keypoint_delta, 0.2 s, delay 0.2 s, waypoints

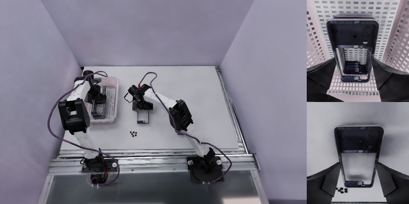R -64 923 500, -1 96 26, 100 0 2, 80. L -368 883 543, -2 97 25, 100 0 8, 80. Camera 961, 0 85 52, 100 -1 0

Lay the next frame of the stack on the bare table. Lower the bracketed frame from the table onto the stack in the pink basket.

R502517499515502499486501499 L500520498485500499515499502
